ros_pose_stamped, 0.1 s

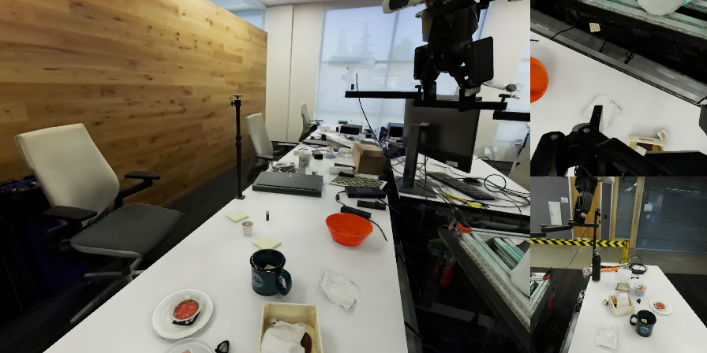R 282 19 532, -24 -16 -96, -30 95 -8, 88. Camera 474 556 564, 24 -91 -33, -97 -25 1
pose: {position: {x: 0.2815, y: 0.0191, z: 0.5319}, orientation: {x: 0.144, y: -0.979, z: 0.061, w: 0.132}}
gripper: {position: 0.0883}

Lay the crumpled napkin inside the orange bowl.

pose: {position: {x: 0.3419, y: 0.0047, z: 0.4654}, orientation: {x: 0.135, y: -0.984, z: 0.021, w: 0.117}}
